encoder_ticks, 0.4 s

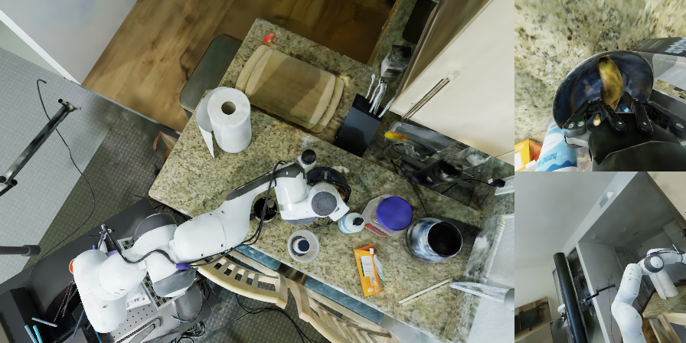R joints -7 41 -5 -74 20 131 16, 810 -109 42, 32 14 -94, 57 76 31, 50. Camera 477 -153 1274, 12 18 -98, 84 -54 1
1972,2519,1991,1206,2273,3544,2230,50

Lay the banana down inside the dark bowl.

1975,2520,1987,1213,2268,3537,2236,50
